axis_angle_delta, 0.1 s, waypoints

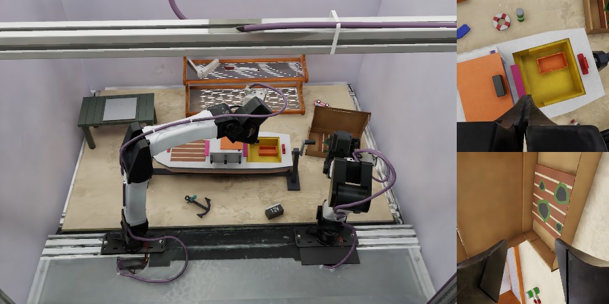R 321 -395 93, 76 -46 -46, -50 4 -86, 60. L 248 -70 239, 75 -25 -62, -31 -95 1, 0. Camera -638 29 1172, 66 -2 -75, -4 -100 0

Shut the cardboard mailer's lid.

right position: -1.0 0.2 0.2; rotation: -0.62 0.44 0.65 22.5; gripper: 7.0
left position: 0.0 0.0 0.0; rotation: -0.10 -0.73 -0.68 0.5
